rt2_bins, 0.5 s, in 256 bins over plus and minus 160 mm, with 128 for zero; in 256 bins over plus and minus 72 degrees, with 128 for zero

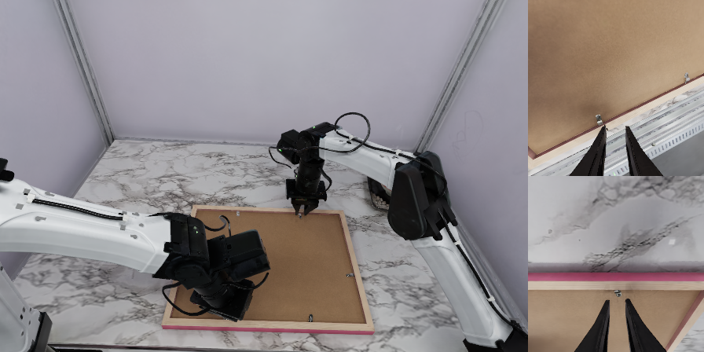R 389 -97 42, 2 1 -100, 0 -100 -1, 21. L 104 60 63, 13 -24 -96, -36 -92 18, 26. Camera -167 24 640, 76 -2 -65, 1 -100 4

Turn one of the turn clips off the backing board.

0 128 128 128 128 128 128 201 132 138 125 139 138 154 198
